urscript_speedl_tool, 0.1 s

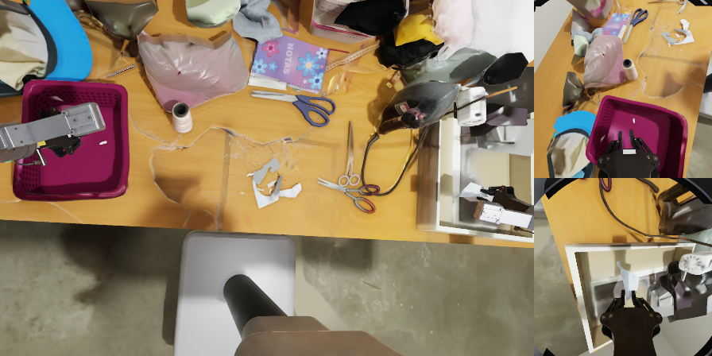R 763 733 64, 4 91 40, 10 -40 91, 15. L -233 715 181, 29 88 38, 33 28 -90, 17. Camera 862, 22 97 13, 98 -22 0

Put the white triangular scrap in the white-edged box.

speedl(in_tool([0.000, -0.041, 0.140, 0.47, 0.30, 0.18]), a=5) # right
rq_move(255) # right
speedl(in_tool([0.000, 0.000, 0.000, 0.00, 0.00, 0.00]), a=5) # left
rq_move(192) # left
